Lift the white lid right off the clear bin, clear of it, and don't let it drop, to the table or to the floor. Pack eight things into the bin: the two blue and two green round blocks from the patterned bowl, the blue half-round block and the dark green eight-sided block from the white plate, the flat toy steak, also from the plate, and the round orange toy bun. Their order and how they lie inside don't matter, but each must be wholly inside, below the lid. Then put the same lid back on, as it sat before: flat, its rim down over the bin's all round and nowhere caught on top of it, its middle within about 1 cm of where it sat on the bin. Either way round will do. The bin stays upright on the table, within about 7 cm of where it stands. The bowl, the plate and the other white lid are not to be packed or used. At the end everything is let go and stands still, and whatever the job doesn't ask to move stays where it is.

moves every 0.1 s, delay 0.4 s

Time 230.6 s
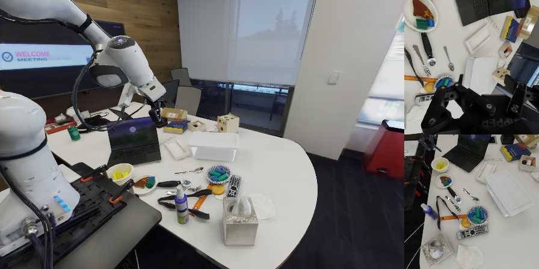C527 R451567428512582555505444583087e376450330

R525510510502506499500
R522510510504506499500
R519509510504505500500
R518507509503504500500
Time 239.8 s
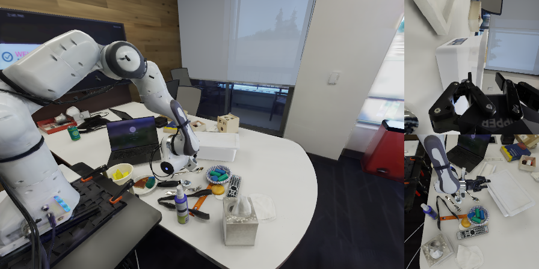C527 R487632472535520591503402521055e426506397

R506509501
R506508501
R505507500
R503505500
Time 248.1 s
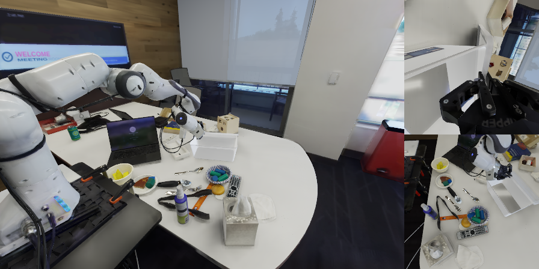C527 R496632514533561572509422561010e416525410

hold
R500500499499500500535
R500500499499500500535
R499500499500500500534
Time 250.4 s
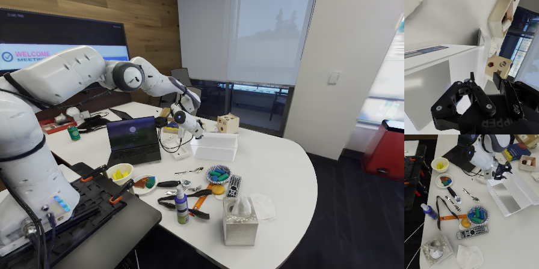C527 R493627508531563571505424565045e415514408

R464484464494487498500
R465484464495487498500
R466483464495487498500
R466484464494484497500
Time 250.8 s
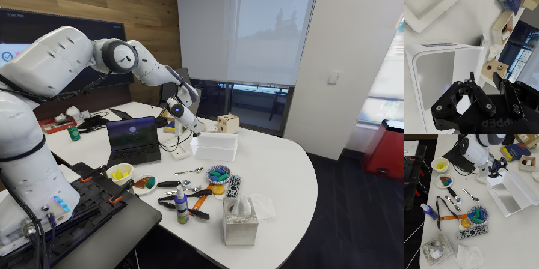C527 R486621498525568569494430571045e414500404

R467484464492481496500e487462480
R467485464491479495500e486464481
R467485464490478495500
R466486462490479495500
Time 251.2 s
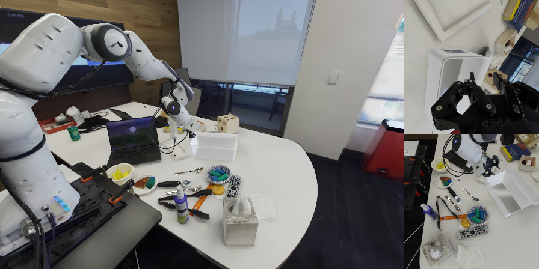C527 R477620489518573566483436575045e411490400

R465487460490480495500
R463488459490480496500
R462488458490480495500
R471488468493485497500
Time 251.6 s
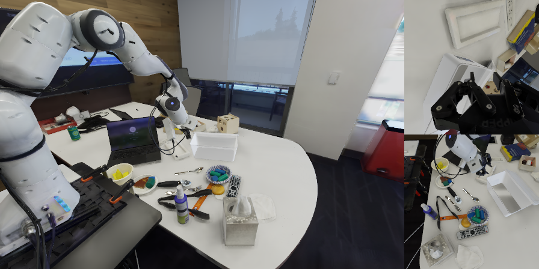C527 R469619479508579561462446575045e409483396

R472487468493485496500
R472488467492484496500
R477488473494487496500
R475489470493486496500
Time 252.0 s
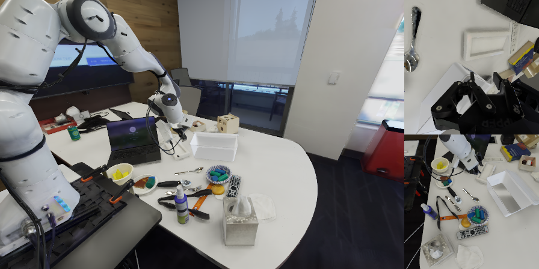C527 R461619469501585553447456572045e405477393

R473489468492484495500
R480489473494488495500
R478490472493487495500
R478492469492485494500
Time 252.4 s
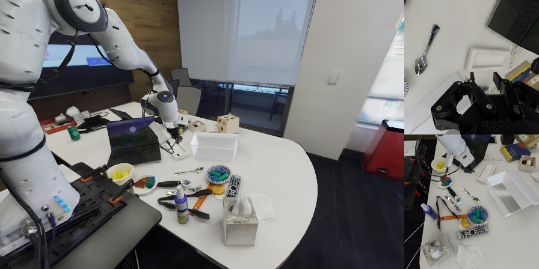C527 R452619460496589545434464566045e401472390

R476495465490481492500
R475496464490481492500
R475498465490480492500
R476499467490480492500
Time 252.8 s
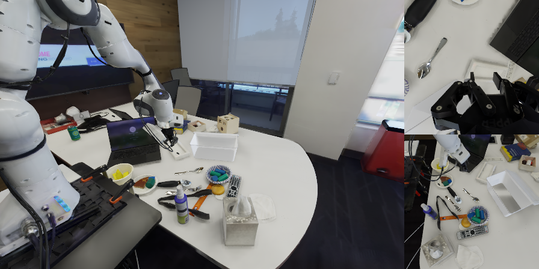C527 R444619451492593536423471557045e397468388

R477503467490481492500
R477506467490482492500
R484503477494487493500
R487505480494488494500
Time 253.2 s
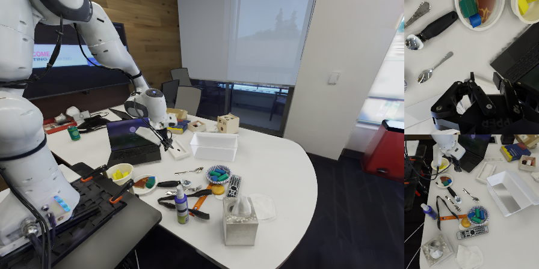C527 R437622442491597525412481544045e394466387

R490507483495488494500
R492509484495488494500
R497507489497491494500
R499508492497491495500
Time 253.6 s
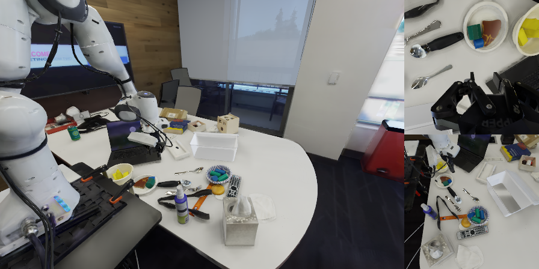C527 R428626431493599512404490527045e390466388

R501509495497492495500
R501509496497492495500
R502508497498493495500
R503507498498494495500
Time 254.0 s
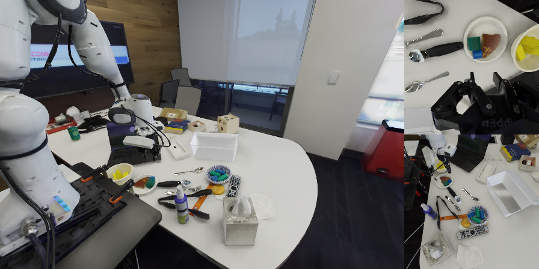C527 R424629427494600506402493519045e388466389

R503506499499495496500
R503506500499495496500
R503506500499495496500
R504504502499495496500
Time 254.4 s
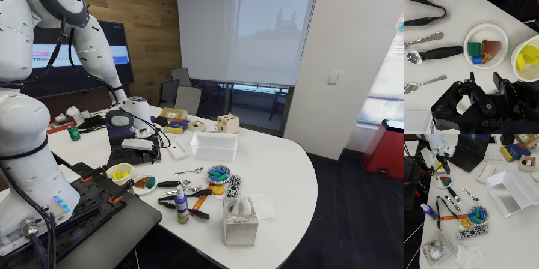C527 R422632424496600502401496512045e388468392

R504502504500496497500
R505500505501498497500
R507499505501499497500
R507498506501499497500
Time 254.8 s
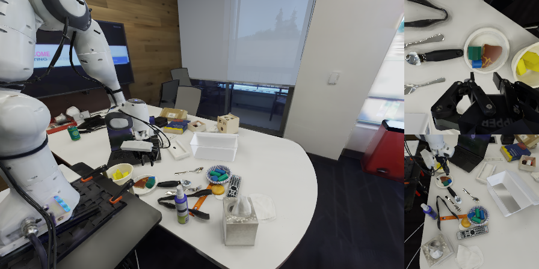C527 R421634422497600499400497508045e387469394

R507498506502499497500
R506498505
R504499504
R502500503
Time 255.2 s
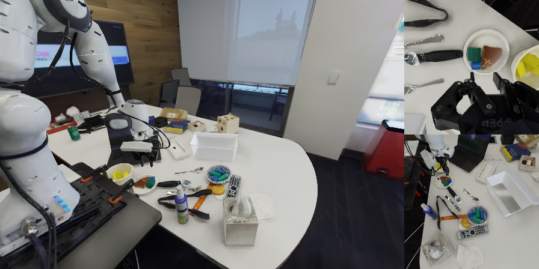C527 R421635422498600499400498507045e387470394

R501500502
R501500502
hold
hold
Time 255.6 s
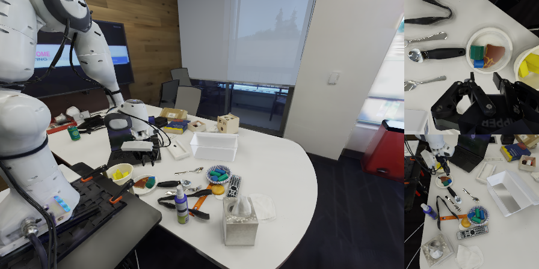C527 R422634423500600500400500505045e387470394

hold
hold
hold
hold
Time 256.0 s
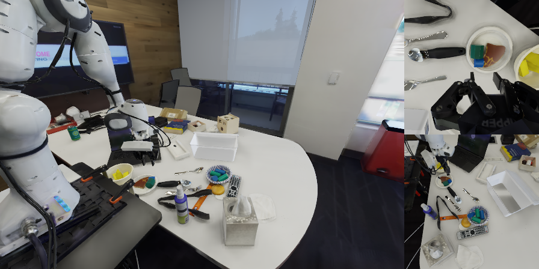C527 R422634423500600501400500506045e387470394

hold
R500506489499500500514
R501512478499501500514
R503519471499501500512
R504524467
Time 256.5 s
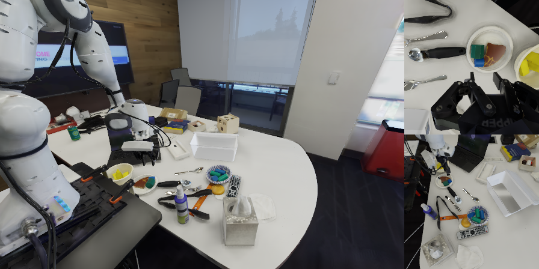C527 R422634423500600501400500506045e388470394

R504530475
R503533484
R501526494
R500526500
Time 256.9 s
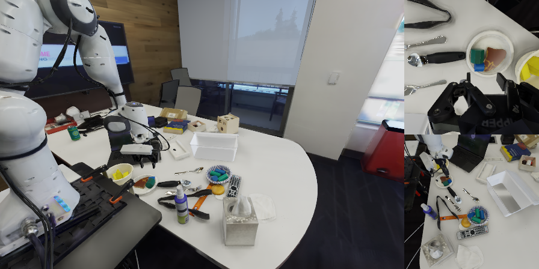C527 R422638417500600500400500507060e395473394

R500524503
R500522504
R501520502
R502518502
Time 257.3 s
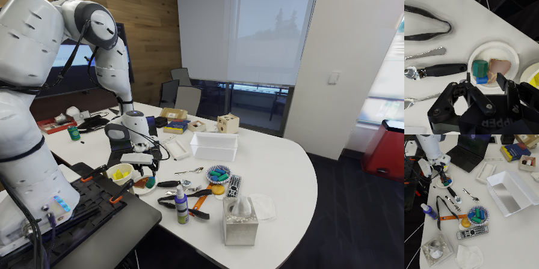C527 R423645413499600500400499508060e407479394

R502515501
R503511501
R502510501
R502509501
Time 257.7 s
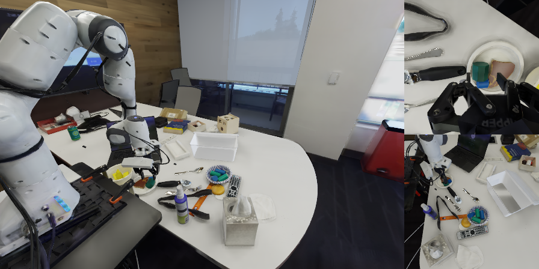C527 R422652413499600500400499508060e414486395

R502510502
R502510501
R502508501
R501505501
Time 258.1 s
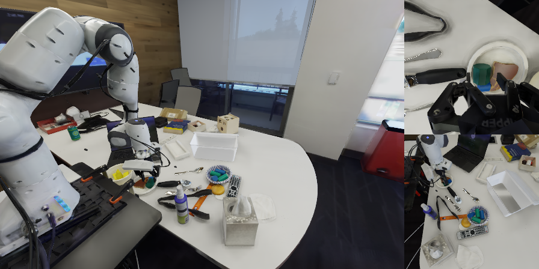C527 R423655413499600499400499509060e417490395

R501503501
hold
hold
hold
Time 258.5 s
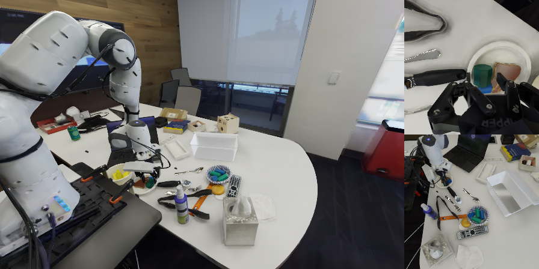C527 R423657413499600499400499509060e419492395

hold
hold
hold
R499499498
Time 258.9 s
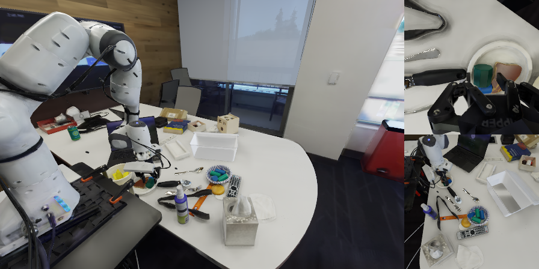C527 R423657414499600500400500507060e419493396

R499499499
R499499499
R499499499
R499499499
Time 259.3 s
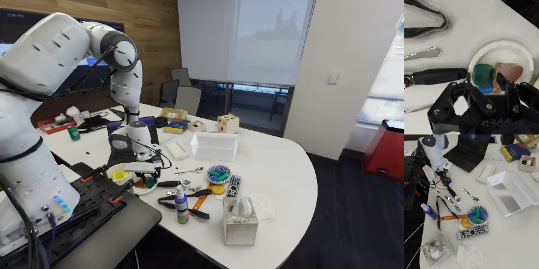C527 R423657414500600500400500506060e420493395

hold
hold
hold
hold
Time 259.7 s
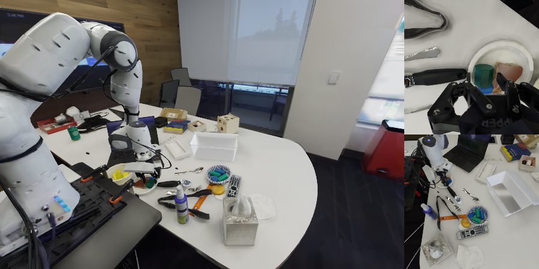C527 R423657414500600500400500507060e420493395

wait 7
R500498500500500500460
R500498500500500500460
R500498500500500500460
R500499500500500500460
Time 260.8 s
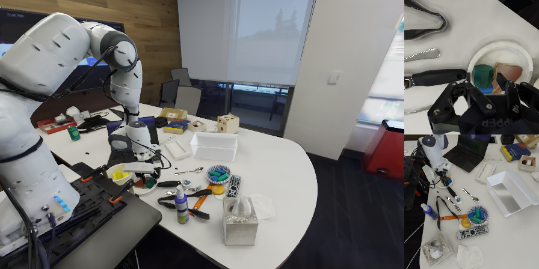C527 R423658413500600500400500507060e420493395

R500499500500500500460
R500499500500500500461
R500500500500500500461
hold
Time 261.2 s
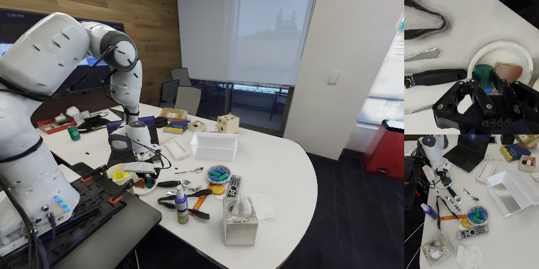C527 R423657414500600500400500507039e420493395

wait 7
R500487500
R500474500
R502464502500503500490
R503457504501506501490
R504456508501513501490
R505457510502519501490
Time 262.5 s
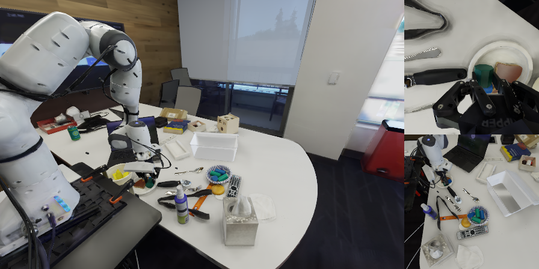C527 R423656414500600500400500507038e417490395

R506460511502523501490
R506463512502525502490
R507466511502526502490
R509468510501525502490
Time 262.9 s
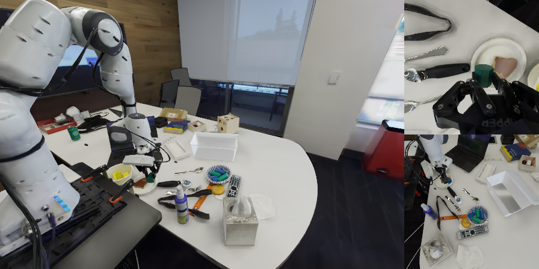C527 R426645415501600500401501517038e405480396

R510469510501525502490
R512470510501525502490
R513471511501525502490
R515472513501525501490
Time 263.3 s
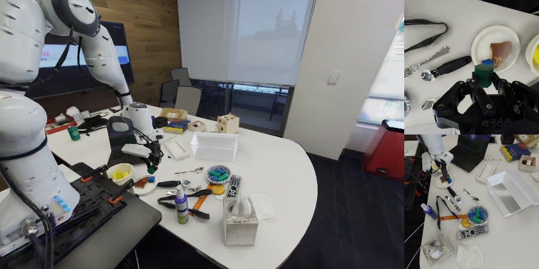C527 R428635420501600502409500542038e390471395

R518474516501525501490
R521476519501524501490
R524480522502523501490
R527482525502523501490e499500501
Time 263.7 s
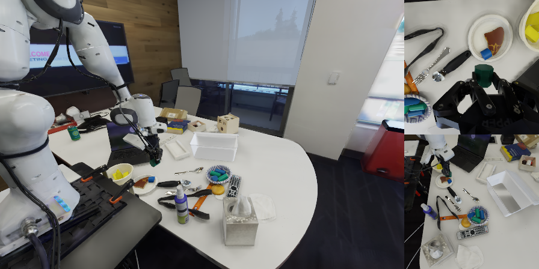C527 R432626423500600503423498564038e383466392

R527486524501523501490
R526489523501523502490
R526492522500523502490
R527494522500524501490
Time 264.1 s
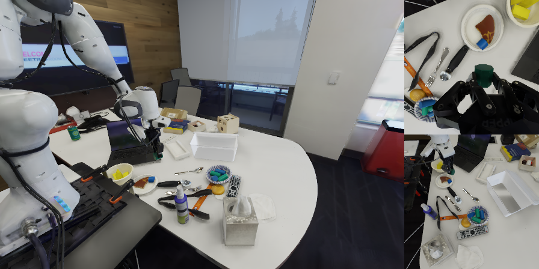C527 R436620428500600504442497581038e380464389

R529497522499524501490
R530499522499524501490
R532501523498523501490
R533502524498523500490
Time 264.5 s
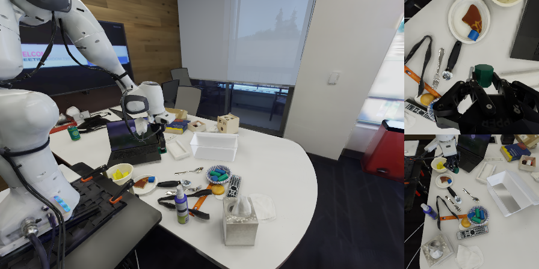C527 R441615434498600506465493593038e379464389

R534503526499524500490
R534504527499524500490
R534505528499524501490
R535506529499524501490
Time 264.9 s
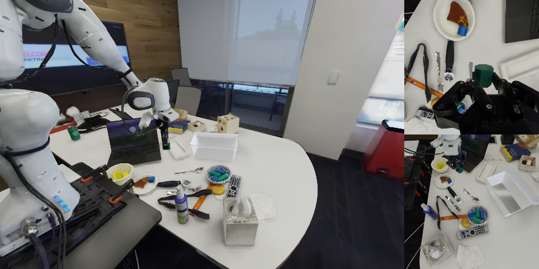C527 R446613440497600507490493599038e379466392

R536507530500524501490
R537508531500524501490e511530528
R537509531500524501490e513531527
R538510531500525502490
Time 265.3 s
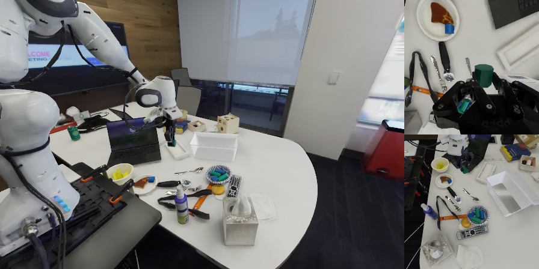C527 R453612446497600507516493598038e380470397

R537510530501525502490
R537511530501524503490
R536511530501524503490
R535511530501524503490
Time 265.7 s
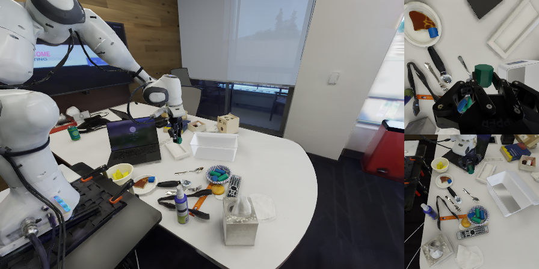C527 R459612453499600508538493592038e380474401

R534512529500524502490
R533513528500524502490
R531513527500524502490
R530514526501524503490
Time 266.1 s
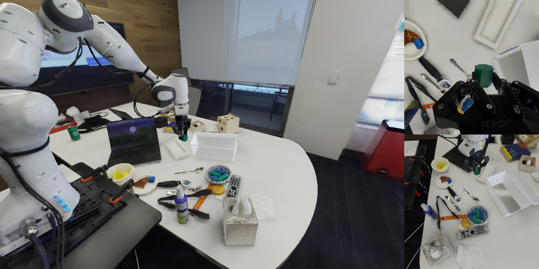C527 R467611461499600510563494577038e383481406

R530514525501524503490
R529514524501523503490
R528515523501523503490
R526515523501523503490
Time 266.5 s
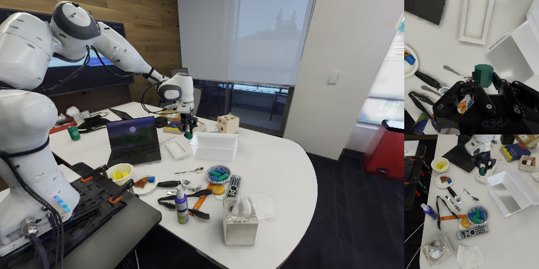C527 R473611467500600510580494560038e385486409

R527516525501521503490
R529517526501518503490
R534520531501517503490
R538524535501518504490
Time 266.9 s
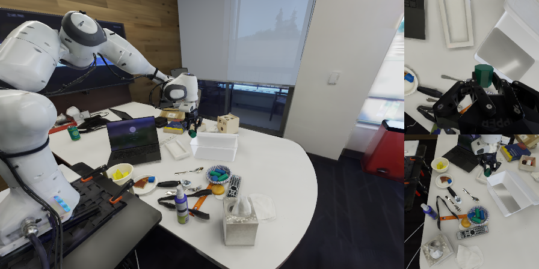C527 R479612472500599511593495538038e388492412

R532524529501513503490e537547505
R529530527501514504490
R524534525502516505490
R521538523502518505490
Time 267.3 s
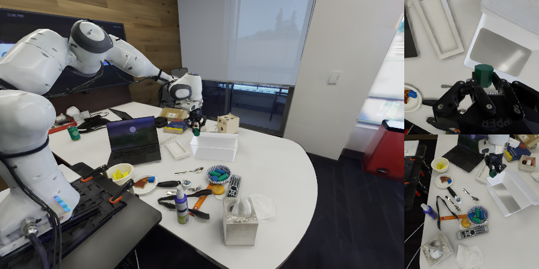C527 R485612479501599511599497517038e392499414

R519541521502519505490
R515549517502513505490
R511556514502506504490
R506563509502502504490
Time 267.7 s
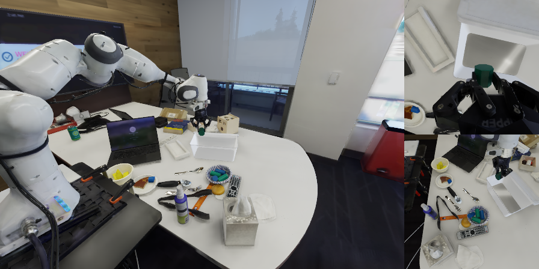C527 R494616486502599512600498495038e400509415

R503566505502500504490
R502566504503499503490
R503561504503498502490
R503551504504498502490
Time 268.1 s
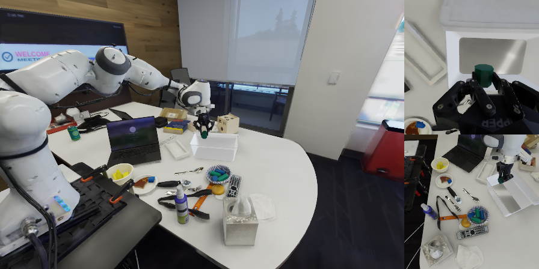C527 R497626488502599511599500483038e405519415

R503545505504499502490
R502539505504499502490
R502536505504499502490
R501533504504499502490
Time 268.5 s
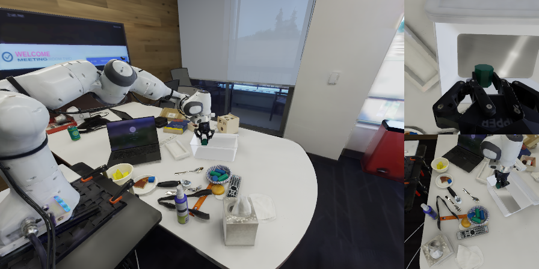C527 R497640487501600510599500483038e408529415

R501531504504499502490
R500530503504499502490
R500527503504499502490e516519489
R500527503504499503490e516519488
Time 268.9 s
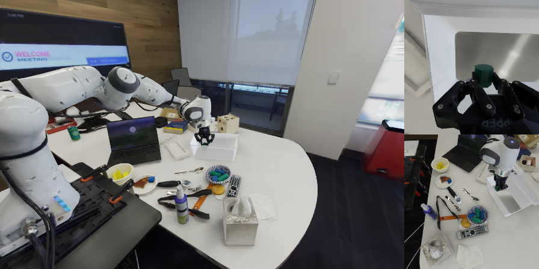C527 R498645487502600510599500483038e409534414

R501526501504499503490
R502522500503499502490
R503520500503499502490
R501520500
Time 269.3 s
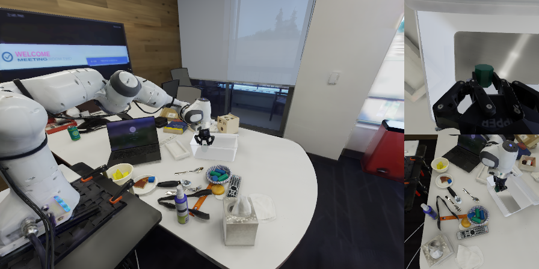C527 R497649487502599510599500483038e410536413

R501519500502499501515
R501519499502499501515
R501518499502499501515
R500518499502498501510
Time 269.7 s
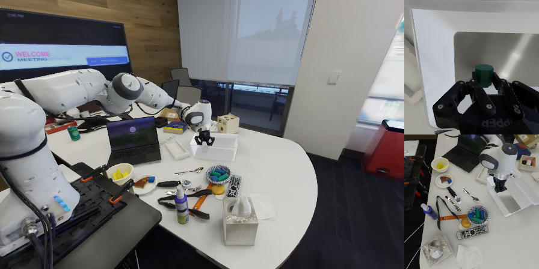C527 R497651488501599512599501483038e412538412

R501516499
R501512499
R501505501
hold
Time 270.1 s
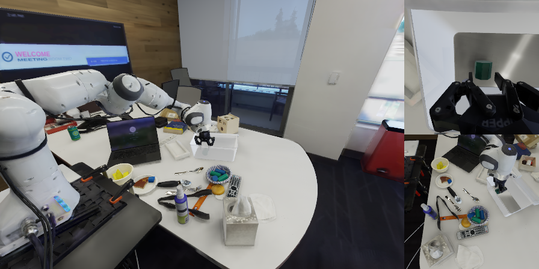C527 R497652488501599512598502482053e413539411

R499497502
R499497501
R499498499
R498499498
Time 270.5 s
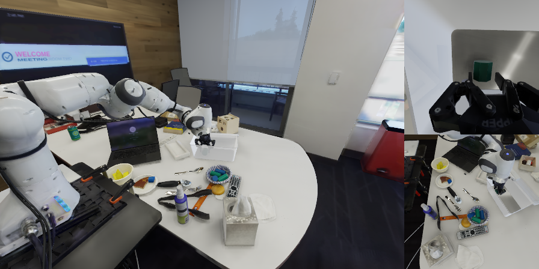C527 R498656487500599513599502483053e414542410

R498499498
R499499498
R498499498
R498499498
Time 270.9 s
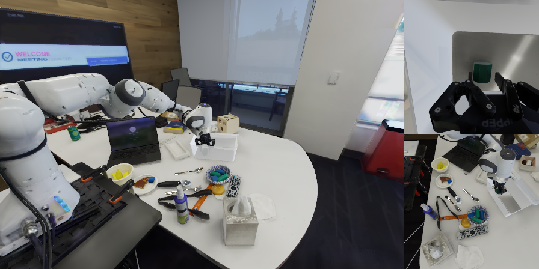C527 R498656488500599514599502485053e414542410

R498499498
R498499498
R498499498
R498498499
R498498500
R498498501
R498499501
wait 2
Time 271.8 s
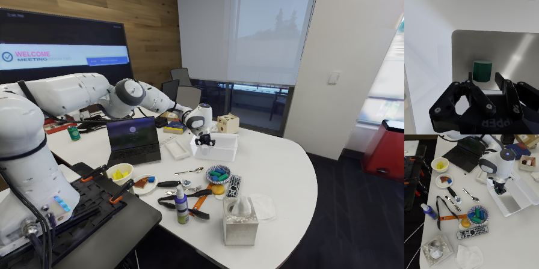C527 R498656487500599514599502484053e414542410

hold
hold
hold
hold
